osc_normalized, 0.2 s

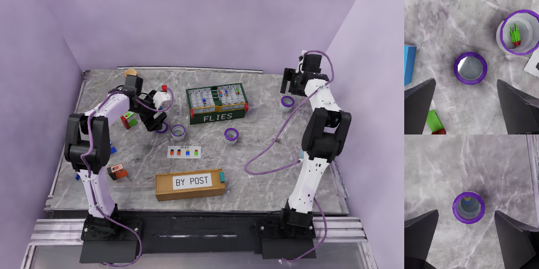R 549 -405 120, 64 -10 -76, -17 -98 -1, 80. L 433 177 75, 26 -57 -78, -92 -39 -3, 84. Camera -164 16 965, 51 -3 -86, -1 -100 2

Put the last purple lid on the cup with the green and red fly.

[0.000, 0.000, 0.000, 0.000, 0.000, 0.000, -0.83, 0.023, -0.010, -0.013, 0.006, 0.001, -0.032, -0.92]
